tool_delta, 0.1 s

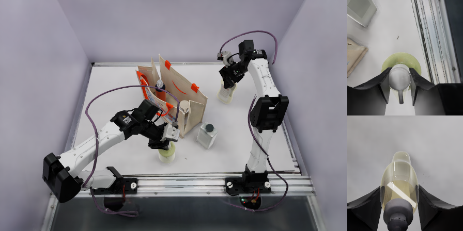R 285 801 652, -35 88 32, 68 1 73, 51. L -23 774 303, 74 66 -16, -20 -1 -98, 29. Camera 961, 0 87 50, 100 0 0

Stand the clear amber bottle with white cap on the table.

R502498496500502499459 L500502501499501500471
